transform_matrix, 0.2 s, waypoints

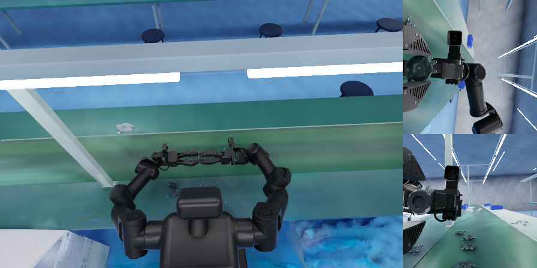R 473 -10 154, 0 100 1, -3 1 -100, 65. L 475 8 156, 0 -100 -1, -100 0 10, 41. Camera -160 -26 1324, 57 0 -82, -3 -100 -3
right matrix: 0.999 -0.035 -0.003 0.473 0.003 0.006 1.000 -0.010 -0.035 -0.999 0.007 0.154; gripper: 0.065
left matrix: 0.097 -0.995 -0.002 0.475 -0.009 0.001 -1.000 0.008 0.995 0.097 -0.009 0.156; gripper: 0.041

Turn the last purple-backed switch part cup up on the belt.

right matrix: 1.000 -0.031 0.000 0.475 0.000 -0.002 1.000 -0.023 -0.031 -1.000 -0.002 0.154; gripper: 0.066
left matrix: 0.181 -0.983 0.003 0.476 -0.085 -0.019 -0.996 0.027 0.980 0.180 -0.087 0.155; gripper: 0.028
